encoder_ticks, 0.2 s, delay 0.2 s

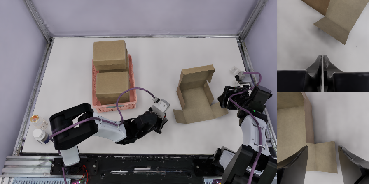R joints -28 59 29 -8 -32 -16, 287 -361 110, 83 16 -53, 13 -99 -11, 51. L joints -68 102 39 37 -17 -18, 201 -89 57, 59 -69 -41, -70 -70 17, 2. Camera -175 11 956, 50 2 -87, 1 -100 -2
1730,2724,2380,1952,1683,1870,51,1274,3204,2491,2473,1852,1844,2

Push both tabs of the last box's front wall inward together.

1549,2930,2499,1743,1466,1687,52,1262,3291,2510,2557,1841,1837,3
